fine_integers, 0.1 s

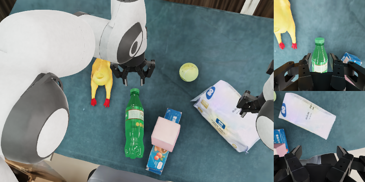R 369 -256 244, 0 0 -100, -28 -96 0, 75. L 487 99 129, -17 -7 -98, 17 -98 4, 40. Camera 14 6 1037, 43 8 -90, 17 -98 0
36902,-25601,24441,31077,-4502,28,7508,48693,9908,12903,30607,2552,-2673,4038

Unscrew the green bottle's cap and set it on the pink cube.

36924,-25592,24456,31078,-4490,21,7505,41802,10847,13033,28496,2344,-2114,8090
